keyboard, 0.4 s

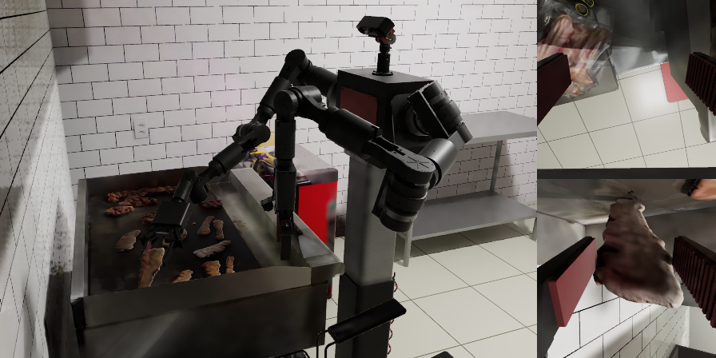R -319 688 1228, -15 35 -93, 99 0 -16, 58. L 36 579 1083, 0 100 -1, -8 1 100, 83. Camera 756, 0 34 94, 100 0 0

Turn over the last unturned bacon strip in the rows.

R> d4 f23 w13 i3 x3 L> z2
